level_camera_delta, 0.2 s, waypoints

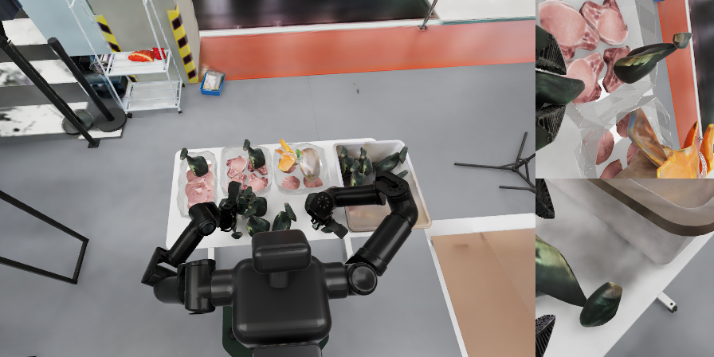R 278 1290 511, 32 89 32, -62 46 -64, 95. L -103 1201 596, 29 61 73, 94 -6 -33, 34. Camera 1374, -1 87 49, 100 1 0

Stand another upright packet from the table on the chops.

R500500500500500500500 L499501501500500500467
